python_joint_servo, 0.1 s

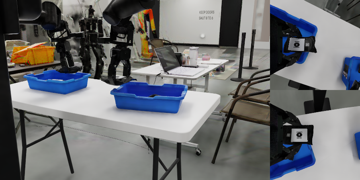R joints -54 -48 81 -113 -9 68 45, 343 -191 107, -2 7 -100, 99 -12 -3, 80. L joints -44 38 -58 -96 -11 66 -60, 446 188 111, 9 -17 -98, -92 -38 -2, 73. Camera -666 -821 382, 85 46 -25, 48 -88 0
right.servo_j([-0.949, -0.838, 1.422, -1.979, -0.158, 1.180, 0.791])
right.gripper.move(0.080)
left.servo_j([-0.772, 0.657, -1.016, -1.673, -0.200, 1.160, -1.055])
left.gripper.move(0.073)

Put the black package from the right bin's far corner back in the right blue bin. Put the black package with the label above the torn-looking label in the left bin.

right.servo_j([-0.971, -0.868, 1.419, -1.915, -0.161, 1.114, 0.828])
right.gripper.move(0.058)
left.servo_j([-0.718, 0.716, -0.948, -1.707, -0.171, 1.143, -1.024])
left.gripper.move(0.050)
